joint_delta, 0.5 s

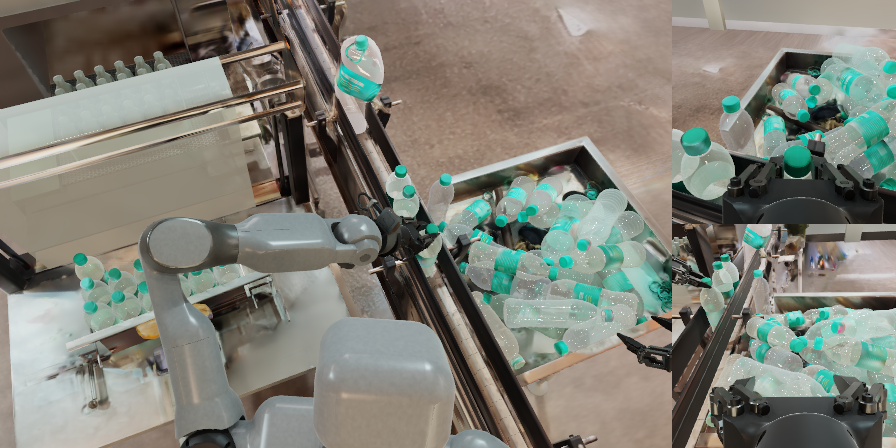R joints 24 -39 -38 91 56 -32 -80, 287 -575 306, 71 39 -59, 47 -88 -3, 89. L joints 118 74 -91 -101 -129 14 -19, 529 -187 241, 51 -64 -57, -79 -62 0, 30. Camera -127 5 1296, 53 3 -85, 6 -100 0

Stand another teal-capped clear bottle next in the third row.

L439493434505400557429470
